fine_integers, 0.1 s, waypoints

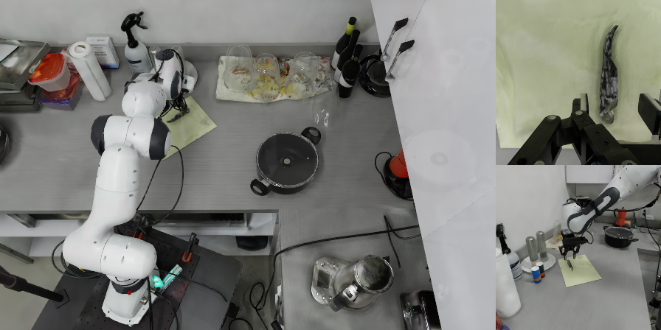R 704 178 55, 0 0 -100, 53 85 0, 53. Camera -122 -452 1474, 42 16 -89, 35 -94 0
70414,17793,5546,-8585,-30174,-14,5266

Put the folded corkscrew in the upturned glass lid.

70353,17709,5525,-8619,-30172,11,5218
